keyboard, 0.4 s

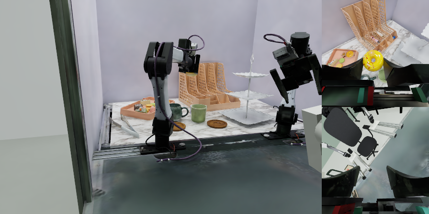R 449 181 699, -40 34 -85, -73 45 52, 88. L 177 199 1298, 42 28 87, 90 -1 -43, 60. Camera 478, 0 30 95, 100 0 0

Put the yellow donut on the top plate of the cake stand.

L> d29 f15 s19 k2 e14 j1 x15
